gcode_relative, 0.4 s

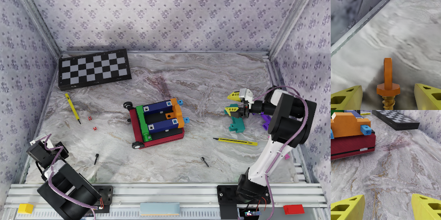R 360 -277 104, 33 90 -27, 94 -30 15, 48. L 177 479 14, 56 46 -69, 63 -78 0, 52. Camera -170 -2 953, 50 0 -86, 0 -100 0

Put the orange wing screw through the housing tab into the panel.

T1 G91 G1 X0.0 Y0.0 Z0.0 A0.0 B0.0 C0.0 S48.8
T2 G91 G1 X0.4 Y0.0 Z-0.1 A0.1 B0.0 C-0.1 S11.8
